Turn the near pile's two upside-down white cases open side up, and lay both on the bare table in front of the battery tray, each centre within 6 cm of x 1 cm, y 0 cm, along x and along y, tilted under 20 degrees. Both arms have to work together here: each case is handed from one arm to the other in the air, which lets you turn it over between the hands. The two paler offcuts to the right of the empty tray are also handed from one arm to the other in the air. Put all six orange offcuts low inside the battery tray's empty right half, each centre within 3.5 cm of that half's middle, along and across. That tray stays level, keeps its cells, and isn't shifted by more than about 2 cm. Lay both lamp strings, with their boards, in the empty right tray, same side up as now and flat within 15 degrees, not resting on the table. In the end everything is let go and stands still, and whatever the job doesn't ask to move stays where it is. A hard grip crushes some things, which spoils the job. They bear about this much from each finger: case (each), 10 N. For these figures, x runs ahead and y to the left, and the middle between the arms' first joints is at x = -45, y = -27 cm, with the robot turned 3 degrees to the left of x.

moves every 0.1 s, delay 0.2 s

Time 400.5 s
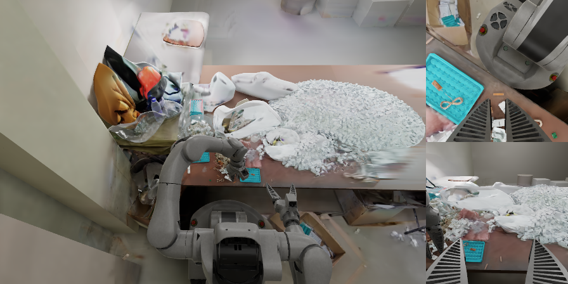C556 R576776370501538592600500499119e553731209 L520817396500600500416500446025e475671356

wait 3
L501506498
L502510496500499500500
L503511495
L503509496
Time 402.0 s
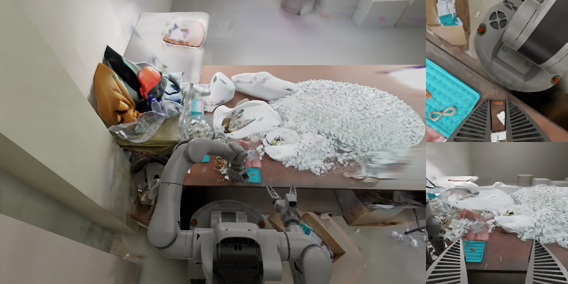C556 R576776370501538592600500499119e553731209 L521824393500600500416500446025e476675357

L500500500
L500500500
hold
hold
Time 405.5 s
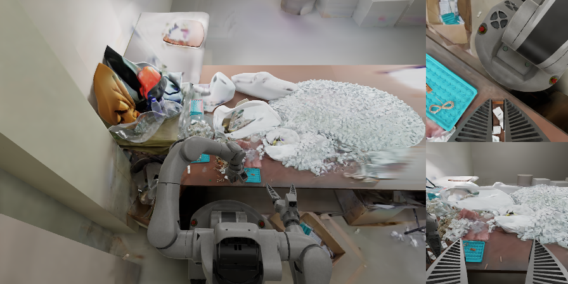C556 R576776370501538592600500499119e553731209 L512817395500600502423501437019e468669357

L469485518502487498500e469490500
L482491510501493499500
L482493514501492499500
L477494519502489499500
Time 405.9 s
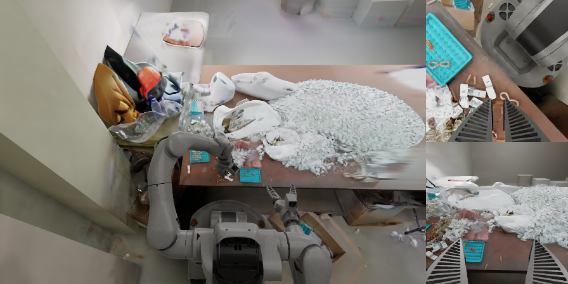C556 R576776370501538592600500499119e553731209 L502812401501600504432504427019e458664357

L471493526502487499500
L483494516501492499500
L484497517501492499500
L480499523502489499500
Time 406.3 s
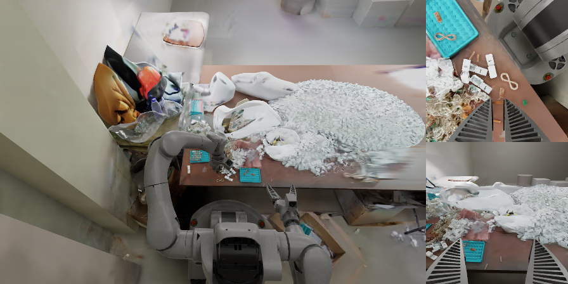C556 R576776370501538592600500499119e553731209 L494811408502600506442506419019e453664357

L474500528502487499500e483510503
L484501516501492499500e487508502
L486503518501492499500
L484504525501490498500
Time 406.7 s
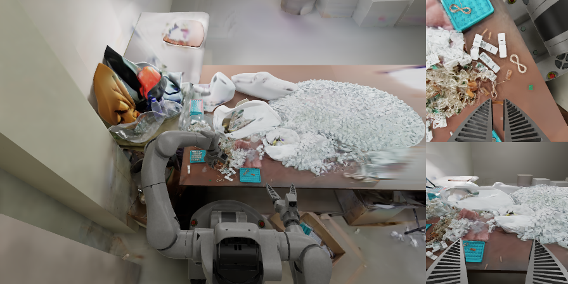C556 R576776370501538592600500499119e553731209 L486811416502600508453508412019e450667358

L480506529501487498500
L490504516500492499500
L494506516500493499500
L495508521501491498500
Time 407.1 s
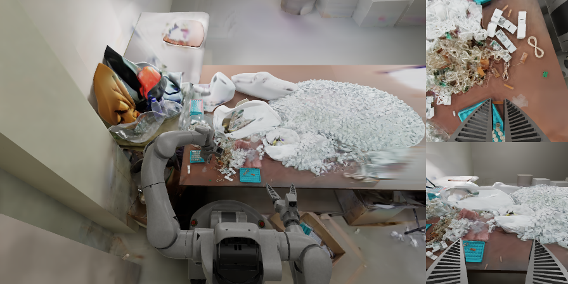C556 R576776370501538592600500499119e553731209 L479813427501599511465510407019e449672360

L494510521501491498500
L496508516500493499500
L498506512500495499500
L501507509500496499500
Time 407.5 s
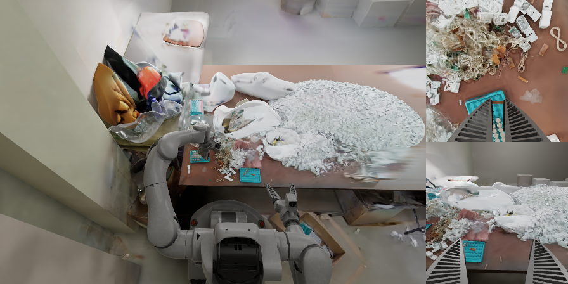C556 R576776370501538592600500499119e553731209 L476816435501599512475512404019e451677361

L502507506500496499500
L503506505500497499500e500511502
L502505504
L498506504500498499500
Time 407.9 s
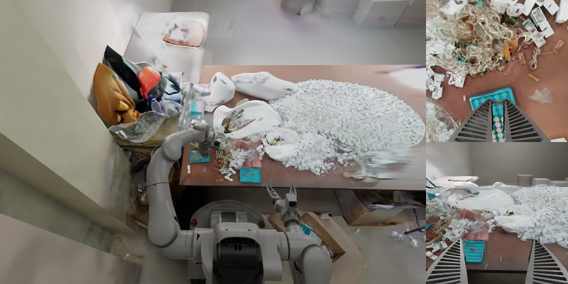C556 R576776370501538592600500499119e553731209 L477818438501599513479513403019e452682362

L499505502
L502505501
L502505501
L503503501
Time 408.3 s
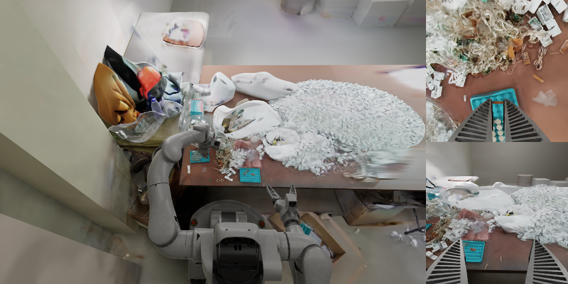C556 R576776370501538592600500499119e553731209 L475820438501599512481512403019e452684362

L503501501
L503499502
L503499502500500500514
L502499501500500500508
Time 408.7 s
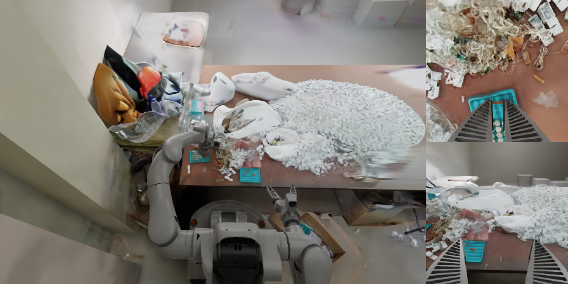C556 R576776370501538592600500499119e553731209 L476821438501599513481513403019e452685362

hold
hold
hold
hold
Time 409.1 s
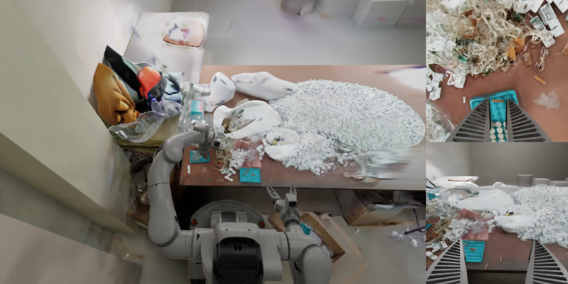C556 R576776370501538592600500499119e553731209 L476821439501599513481513403027e452684362

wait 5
L501490498499503500500
L501480496499506500500
L502474492498513501500
L502474487497517502500
L505481481497519502500
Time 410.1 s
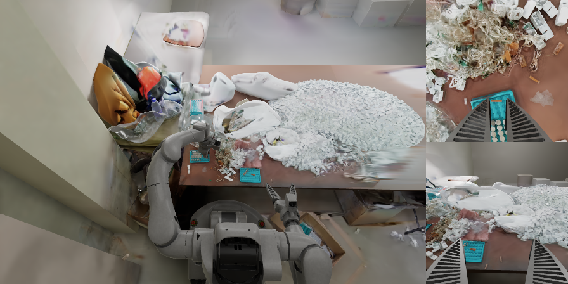C556 R576776370501538592600500499119e553731209 L477814435502600509468510406027e451679361

L505488476497519501500
L505498476497518501500
L504505481497515501500
L503508484497512501500
